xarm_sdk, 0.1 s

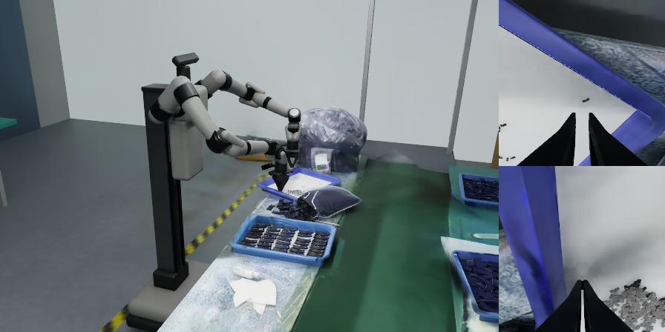R 404 109 31, 0 -1 -100, 45 89 -1, 2. L 403 323 76, 0 1 -100, -17 99 0, 11. Camera 906 -1720 836, -32 88 -34, 94 34 0
right.set_servo_cartesian([403.5, 108.7, 31.1, -179.5, 0.1, 153.1])
right.set_gripper_position(18)
left.set_servo_cartesian([402.9, 323.4, 76.4, 179.7, 0.1, -170.1])
left.set_gripper_position(100)

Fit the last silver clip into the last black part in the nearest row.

right.set_servo_cartesian([405.2, 105.3, 51.7, -179.7, 0.6, 154.6])
right.set_gripper_position(0)
left.set_servo_cartesian([404.7, 322.1, 77.5, 179.7, -0.2, -170.1])
left.set_gripper_position(112)
